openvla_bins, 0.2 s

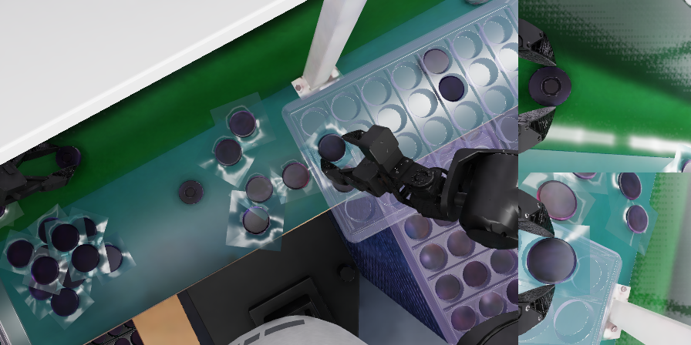R 165 -52 754, -43 -35 83, 68 -73 4, 63. L -439 -32 773, 42 -35 84, 69 72 -5, 54. Camera 794, -1 -7 -100

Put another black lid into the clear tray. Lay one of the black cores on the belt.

128 128 128 128 128 128 142 128 127 128 128 128 128 118
